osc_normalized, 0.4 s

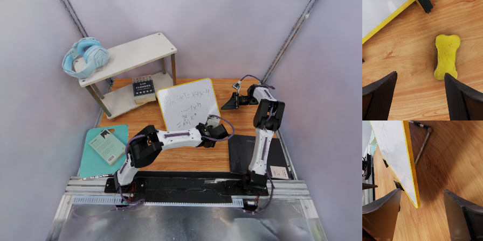R 461 -236 68, 13 95 -27, 55 -30 -78, 61. L 249 -101 63, 62 -11 -78, -29 -95 -10, 60. Camera -113 11 861, 51 2 -86, 2 -100 -1

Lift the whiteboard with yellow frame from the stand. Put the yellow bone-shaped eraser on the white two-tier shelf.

[0.004, -0.001, -0.002, -0.002, -0.012, 0.000, -0.33, 0.003, -0.029, -0.006, -0.017, -0.004, -0.003, -0.34]
